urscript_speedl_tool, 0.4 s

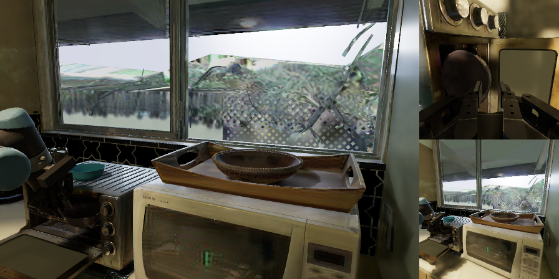R -411 322 737, 15 91 38, -35 41 -84, 24. Camera 546, 0 16 99, 100 -1 0

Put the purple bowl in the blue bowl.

speedl(in_tool([0.000, 0.000, 0.010, -0.04, 0.00, 0.01]), a=5)
rq_move(183)
